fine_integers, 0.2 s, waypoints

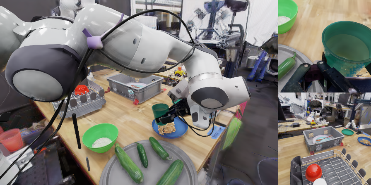R 617 -129 120, -25 76 -60, 95 32 1, 65. Camera 235 -523 502, 51 75 -43, 81 -58 -5
61709,-12909,11989,-13374,-18735,-6849,6536

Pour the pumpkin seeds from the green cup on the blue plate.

65552,-18046,12178,-17994,-18706,-6100,2588
